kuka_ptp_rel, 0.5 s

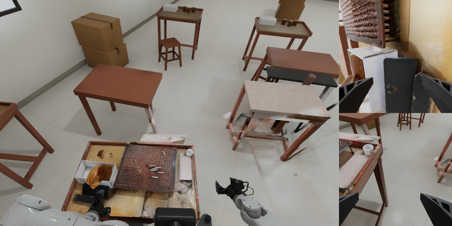R joints -6 21 -30 -133 73 8 -12, 359 -304 157, 78 23 -58, 26 -96 -3, 89. L joints 109 28 -29 -133 -15 23 46, 252 413 96, 73 9 -67, -68 5 -73, 84. Camera -64 22 1205, 68 2 -74, 4 -100 2

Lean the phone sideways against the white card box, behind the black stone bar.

R: GRIP(89.1)
L: PTP_REL {A1 -0.82, A2 4.38, A3 3.18, A4 -3.15, A5 -0.12, A6 -1.80, A7 2.66}
L: GRIP(89.4)
